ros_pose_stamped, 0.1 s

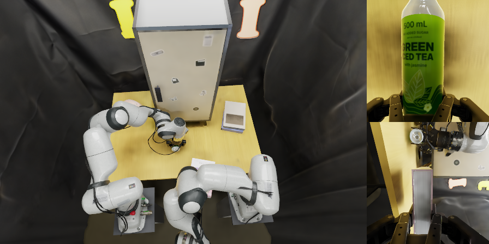R 36 -63 110, 96 -27 -3, 3 0 100, 31. L 378 68 30, -9 13 -99, 0 -99 -13, 58. Camera -134 17 1418, 46 -2 -89, -7 -100 -2
right_pose: {position: {x: 0.0362, y: -0.0633, z: 0.1104}, orientation: {x: 0.570, y: 0.434, z: 0.420, w: 0.557}}
right_gripper: {position: 0.0309}
left_pose: {position: {x: 0.3781, y: 0.0678, z: 0.0297}, orientation: {x: -0.997, y: -0.003, z: 0.046, w: 0.065}}
left_gripper: {position: 0.0583}

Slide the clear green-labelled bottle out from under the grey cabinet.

right_pose: {position: {x: 0.0363, y: -0.0633, z: 0.1104}, orientation: {x: 0.570, y: 0.434, z: 0.420, w: 0.557}}
right_gripper: {position: 0.0002}
left_pose: {position: {x: 0.3767, y: 0.0739, z: 0.0343}, orientation: {x: -0.997, y: -0.004, z: 0.045, w: 0.070}}
left_gripper: {position: 0.0579}
